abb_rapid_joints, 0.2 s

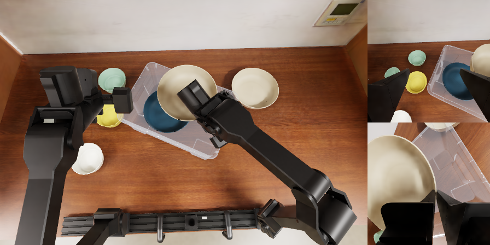R joints 40 94 83 -58 18 95, 319 -49 205, 47 -2 -88, -75 -53 -39, 1. L joints -1 70 74 -44 0 1, 354 241 315, 77 -1 -64, -3 -100 -2, 85. Camera 66 28 794, 36 -1 -93, -3 -100 0
T_ROB_R: MoveAbsJ [40.1,93.5,82.7,-57.8,18.4,94.6], vmax, fine, tool0;
T_ROB_R: g_MoveTo 0.7;
T_ROB_L: MoveAbsJ [-0.9,69.8,73.8,-43.6,-0.3,1.1], vmax, fine, tool0;
T_ROB_L: g_MoveTo 85.1;

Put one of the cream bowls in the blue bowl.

T_ROB_R: MoveAbsJ [40.9,94.3,83.3,-57.3,18.7,94.1], vmax, fine, tool0;
T_ROB_R: g_MoveTo 0.0;
